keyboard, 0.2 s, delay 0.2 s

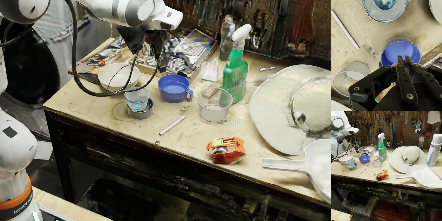R -12 809 1181, 15 99 6, -35 0 94, 10. Camera 939, 0 64 77, 100 0 0

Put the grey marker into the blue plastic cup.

> a1 f16 x10
